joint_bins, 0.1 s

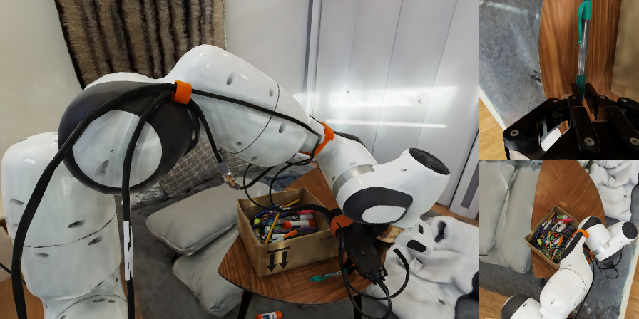R joints -21 6 -17 -121 20 122 -10, 458 -285 32, 7 24 -97, 61 76 23, 10. Camera -58 -335 566, 72 53 -45, 58 -82 -3

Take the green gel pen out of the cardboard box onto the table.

128 129 128 128 129 129 128 1
